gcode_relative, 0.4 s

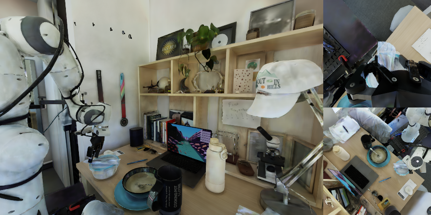R 267 274 99, -23 10 -97, 66 74 -8, 65. Camera 95 -559 500, 65 75 -12, 75 -66 -1

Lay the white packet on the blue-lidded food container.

G91 G1 X-0.3 Y0.1 Z0.3 A0.0 B0.0 C0.0 S65.0
